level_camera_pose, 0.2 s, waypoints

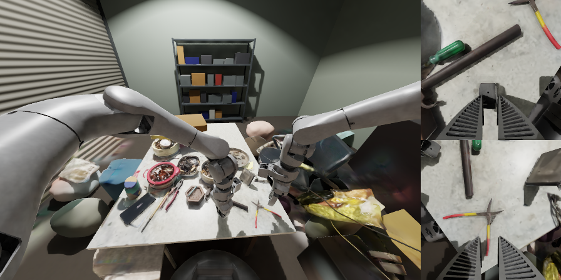R 299 577 344, 0 100 0, 47 0 88, 31. L 54 632 310, 3 100 5, 58 2 -82, 26. Base. Camera 665, 0 54 84, 100 0 0
R575644336500600500547500588031 L514658327503600505558502418026 B500500500

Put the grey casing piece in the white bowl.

L513651330506599510558505419022
